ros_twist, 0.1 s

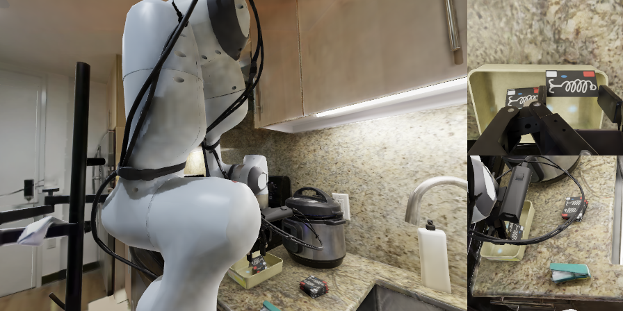R 347 208 96, 2 4 -100, -100 0 -2, 55. Camera -100 -287 404, 59 80 6, 81 -59 -4

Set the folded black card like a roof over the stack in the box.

twist: {linear: {x: 0.049, y: 0.042, z: -0.003}, angular: {x: 0.08, y: 0.01, z: 0.08}}
gripper: {position: 0.052}
